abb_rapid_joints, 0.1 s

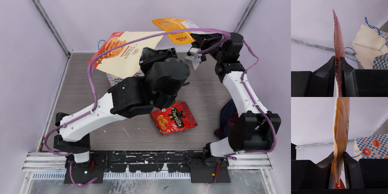R joints -3 86 75 6 -26 91, 471 -218 372, 91 40 -10, -11 1 -99, 15. L joints -78 108 137 -43 -77 53, 247 -11 505, 100 0 -6, -5 -41 -91, 8. Camera -115 -6 855, 50 1 -87, -1 -100 -1
T_ROB_R: MoveAbsJ [-2.7,86.5,74.6,5.8,-25.7,90.5], vmax, fine, tool0;
T_ROB_R: g_MoveTo 15.2;
T_ROB_L: MoveAbsJ [-77.8,108.0,137.4,-42.6,-77.5,52.9], vmax, fine, tool0;
T_ROB_L: g_MoveTo 8.2;

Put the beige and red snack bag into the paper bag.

T_ROB_R: MoveAbsJ [-1.8,87.1,77.6,1.4,-27.9,90.7], vmax, fine, tool0;
T_ROB_R: g_MoveTo 11.3;
T_ROB_L: MoveAbsJ [-75.8,109.3,136.3,-33.8,-71.0,53.4], vmax, fine, tool0;
T_ROB_L: g_MoveTo 4.0;
